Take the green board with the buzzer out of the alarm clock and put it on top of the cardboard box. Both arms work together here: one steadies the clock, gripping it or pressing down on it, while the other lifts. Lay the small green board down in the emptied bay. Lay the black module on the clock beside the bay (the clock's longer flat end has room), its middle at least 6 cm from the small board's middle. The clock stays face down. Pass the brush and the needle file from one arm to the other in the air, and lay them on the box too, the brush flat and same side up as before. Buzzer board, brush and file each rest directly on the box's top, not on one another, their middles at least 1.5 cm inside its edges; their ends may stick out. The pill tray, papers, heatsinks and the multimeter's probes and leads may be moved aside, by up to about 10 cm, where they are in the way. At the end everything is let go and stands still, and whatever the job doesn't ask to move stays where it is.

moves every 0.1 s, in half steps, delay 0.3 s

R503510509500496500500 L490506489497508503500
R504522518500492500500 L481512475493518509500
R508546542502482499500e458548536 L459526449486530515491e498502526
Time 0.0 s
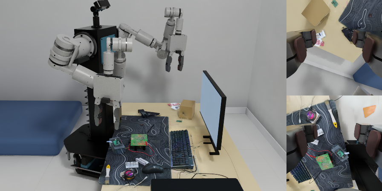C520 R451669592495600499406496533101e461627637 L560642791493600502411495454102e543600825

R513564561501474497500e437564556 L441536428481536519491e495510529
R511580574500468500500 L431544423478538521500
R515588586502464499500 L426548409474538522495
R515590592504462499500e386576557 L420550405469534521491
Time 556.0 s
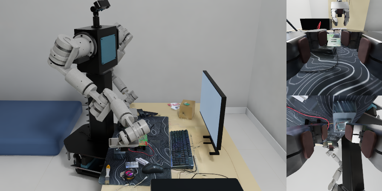C520 R471715615492557582400497492051e453630597 L473720690512501401401503488033e421660838

L495500480
L494500483498502501500
L494500483
L496500482500504500500
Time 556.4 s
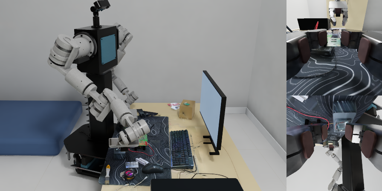C520 R471715615492557582400497492051e453630597 L472720686510501400401503490033e423661837

L493500481
L493498481
L494500483500502500500
L494500483
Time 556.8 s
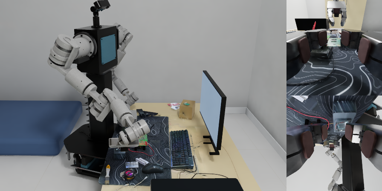C520 R471715615492557582400497492051e453630597 L471721682508501400400503492033e424662835

L494500483500504500500
L493500481
L496500482
L494500483500502500500
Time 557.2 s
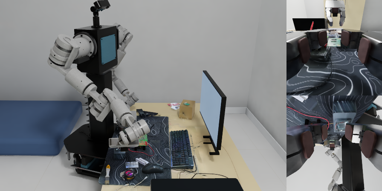C520 R471715615492557582400497492051e453630597 L470721679506501400400503494033e425662833

L494500483500504500500
L493498481
L495500480499502498500
L493500481
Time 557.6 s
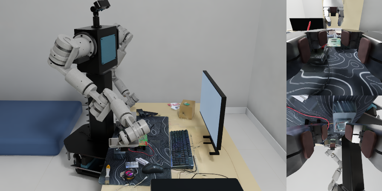C520 R471715615492557582400497492051e453630597 L468721675504501400400503496033e427663831

L494500483500504500500
L494498483e513504495
L496500482
L496500482499498498500
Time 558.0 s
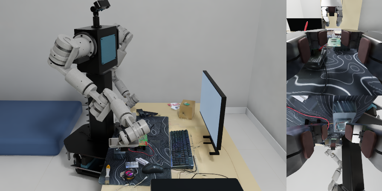C520 R471715615492557582400497492051e453630597 L467721671502501400400503498033e428664829

L498500482
L495500480
L493500481e509504497
L496500482e512504498
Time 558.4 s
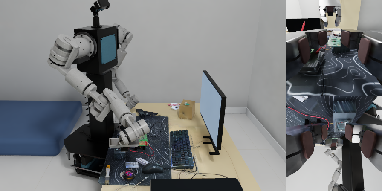C520 R471715615492557582400497492051e453630597 L466721668502501400400504498033e430665827

L496500482501500497500
L496500482
L495498480
L495500480
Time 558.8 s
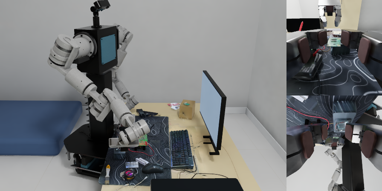C520 R471715615492557582400497492051e453630597 L465721664502501400400504498033e430665825

L496500482499500498500
L496500482e513504493
L496500482e516504497
L494500483499500498500
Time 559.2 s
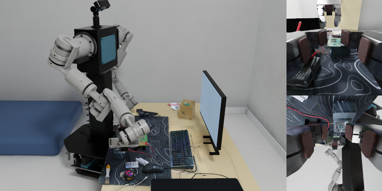C520 R471715615492557582400497492051e453630597 L464721660503501400400505498033e431665822

L496500482
L497500480
L495500480499500498500
L496500482
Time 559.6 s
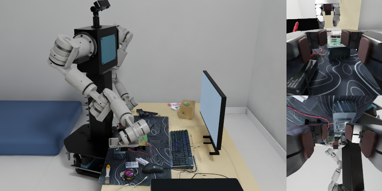C520 R471715615492557582400497492051e453630597 L463722657502501400400507498033e432666820

L496500482e509502495
L498500488e509502501
L499500496
hold
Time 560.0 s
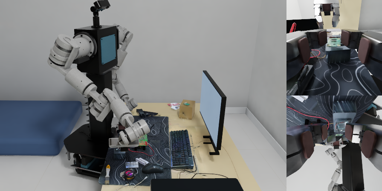C520 R471715615492557582400497492051e453630597 L462721652503500400400507497033e433666817

hold
L500500494501498497500
L500500487
L498498482
L499498479499498498500
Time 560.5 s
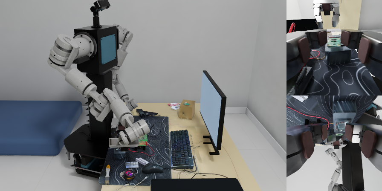C520 R471715615492557582400497492051e453630597 L462722651503501400400508497033e434666816

L501500478
L501500478499496498500
L501500478
L498500477e501498485
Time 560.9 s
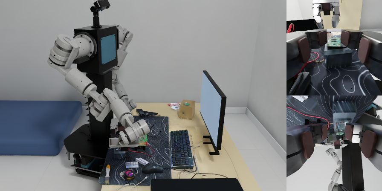C520 R471715615492557582400497492051e453630597 L462721648504501400400509496033e433666813

L499500479501498497500
L501500478
L498498477499496498500
L498498477
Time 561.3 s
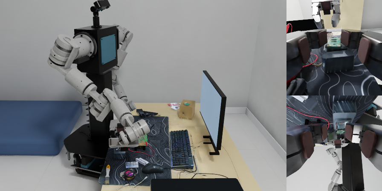C520 R471715615492557582400497492051e453630597 L462722643506501400401511494033e433665809

L499500479
L500500481499498498500
L501500485
L502502487
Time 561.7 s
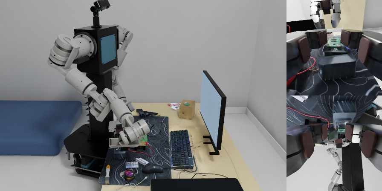C520 R471715615492557582400497492051e453630597 L461722639508501400401512492033e432664804

L502502489
L502502489500498500500
L503502490
L501502491
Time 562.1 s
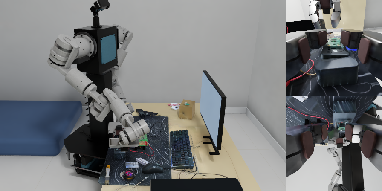C520 R471715615492557582400497492051e453630597 L461722636509501400401513491033e433664800

L500500494
hold
hold
hold
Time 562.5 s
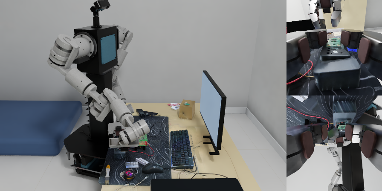C520 R471715615492557582400497492051e453630597 L461723634510501400401513491033e433663798

L501500502
hold
L499502503500498500506
L501500502500498500506
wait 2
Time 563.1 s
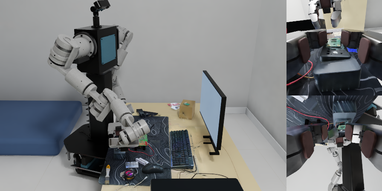C520 R471715615492557582400497492051e453630597 L462723634510500400401513490035e433663798

hold
hold
hold
hold
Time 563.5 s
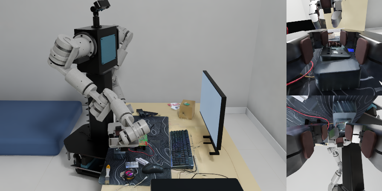C520 R471715615492557582400497492051e453630597 L462723634510500401401513490036e433663798

hold
hold
hold
hold
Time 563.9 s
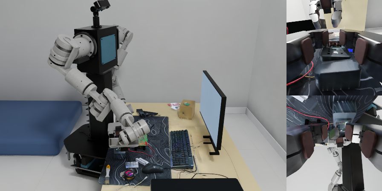C520 R471715615492557582400497492051e453630597 L462723634510500401401513490037e433663798

hold
hold
hold
hold
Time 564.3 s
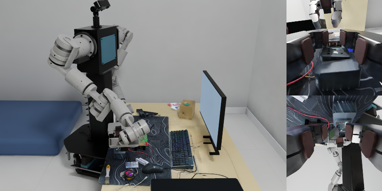C520 R471715615492557582400497492051e453630597 L462723634510500401401513490037e433663798

hold
hold
hold
hold
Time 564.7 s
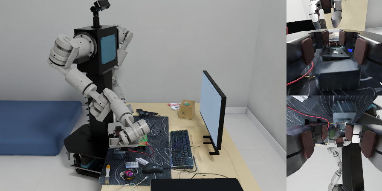C520 R471715615492557582400497492051e453630597 L462723634510500401401513490036e433663798

hold
hold
hold
hold
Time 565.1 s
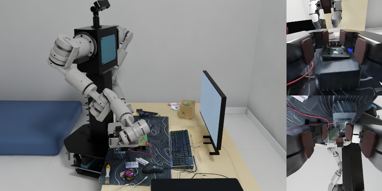C520 R471715615492557582400497492051e453630597 L462723634510500401401513490037e433663798

hold
hold
hold
hold
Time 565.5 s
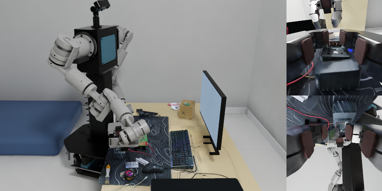C520 R471715615492557582400497492051e453630597 L462723634510500401401513490036e433663798

hold
hold
hold
hold
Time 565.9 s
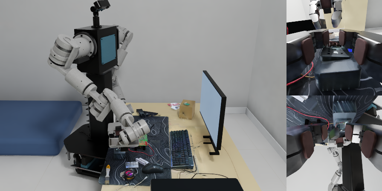C520 R471715615492557582400497492051e453630597 L462723634510500401401513490036e433663798

hold
hold
hold
hold
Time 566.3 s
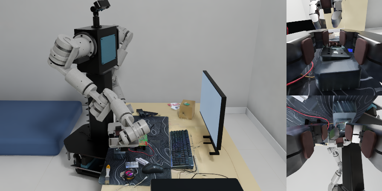C520 R471715615492557582400497492051e453630597 L462723634510500401401513490037e433663798

hold
hold
hold
hold
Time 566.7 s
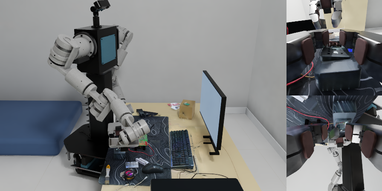C520 R471715615492557582400497492051e453630597 L462723634510500401401513490036e433663798

hold
hold
hold
hold
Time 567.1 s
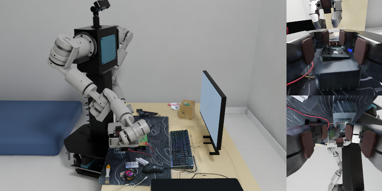C520 R471715615492557582400497492051e453630597 L462723634510500401401513490037e433663798

hold
hold
hold
hold
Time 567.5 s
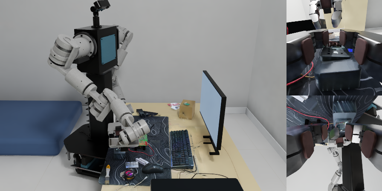C520 R471715615492557582400497492051e453630597 L462723634510500401401513490037e433663798

hold
hold
hold
hold
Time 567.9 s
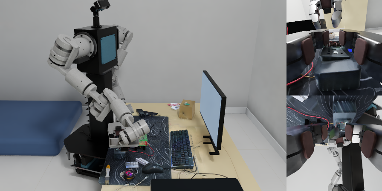C520 R471715615492557582400497492051e453630597 L462723634510500401401513490036e433663798

hold
hold
hold
hold
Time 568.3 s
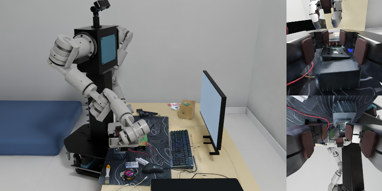C520 R471715615492557582400497492051e453630597 L462723634510500401401513490037e433663798

hold
hold
hold
hold
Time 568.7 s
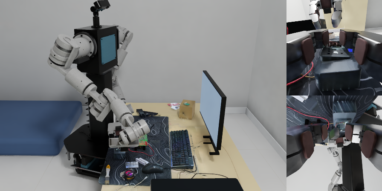C520 R471715615492557582400497492051e453630597 L462723634510500401401513490036e433663798

hold
hold
hold
hold
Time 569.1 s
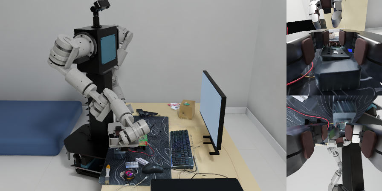C520 R471715615492557582400497492051e453630597 L462723634511500401401513490037e433663798

hold
hold
hold
hold
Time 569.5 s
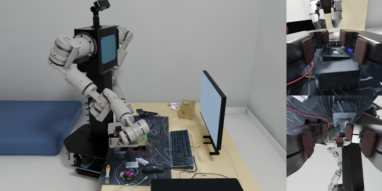C520 R471715615492557582400497492051e453630597 L462723634511500401401513490037e433663798

hold
hold
hold
hold
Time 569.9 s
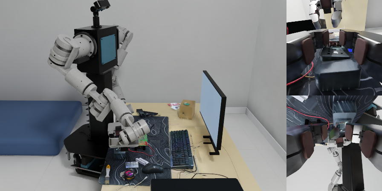C520 R471715615492557582400497492051e453630597 L462723634511500401401513490036e433663798

hold
hold
hold
hold
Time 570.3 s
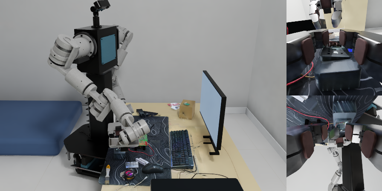C520 R471715615492557582400497492051e453630597 L462723634511500401401513490037e433663798

hold
hold
hold
hold
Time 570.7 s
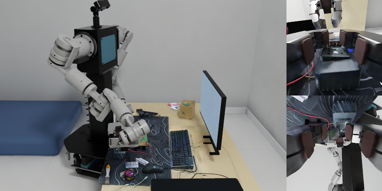C520 R471715615492557582400497492051e453630597 L462723634511500401401513490036e433663798

hold
hold
hold
hold
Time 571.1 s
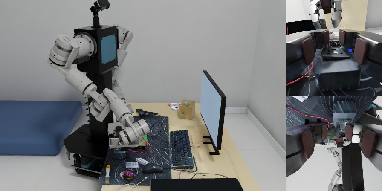C520 R471715615492557582400497492051e453630597 L462723634511500401401513490036e433663798

hold
hold
hold
hold
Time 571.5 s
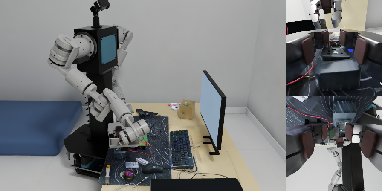C520 R471715615492557582400497492051e453630597 L462723634511500401401513490037e433663798

hold
hold
hold
hold
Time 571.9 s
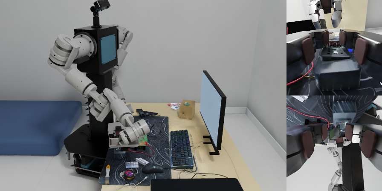C520 R471715615492557582400497492051e453630597 L462723634511500401401513490036e433663798

hold
hold
hold
hold
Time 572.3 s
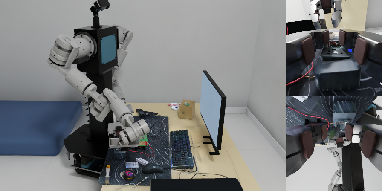C520 R471715615492557582400497492051e453630597 L462723634511500401401513490037e433663798

hold
hold
hold
hold
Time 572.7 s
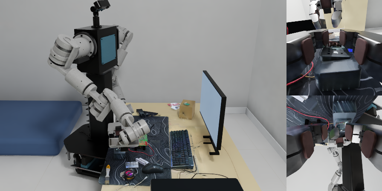C520 R471715615492557582400497492051e453630597 L462723634511500401401513490037e433663798

hold
R496494489498516520500 L501486502505504502500
R493488475495530540500 L499472504508506506505
R490480459494542555500 L498446518508512504500
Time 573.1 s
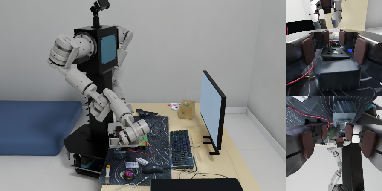C520 R471715615492557582400497492051e453629597 L462723634511500401401513490036e433664799

R488474449493552564500 L504436530508516506500
R485474444492560573500 L520416550508522506500
R485478444490564580500 L531398563506530506500
R489488455493552564500 L554400568504530501500
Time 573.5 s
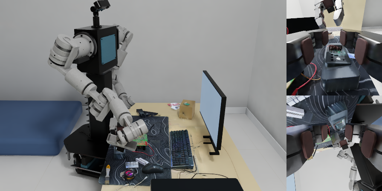C520 R468712609493558581408464518051e453627593 L463716636505507400400507496041e440666813

R491494467495540546500 L581416567503524497500
R489498470496538544500 L598422561501518497500e630428550
R491498469494538542500 L606428556499514498500
R490502472494538542500e490504489 L602434549499512496500
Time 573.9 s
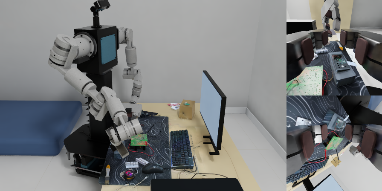C520 R465709599496560580452429551051e452624587 L471696648486511402401502514040e487661835

R489506474496538544500e487506486 L598438544497510499500
R484510472494538544500 L571456532497508499500
R488508472494538544500 L547472520
R489510474496538542500 L520486508
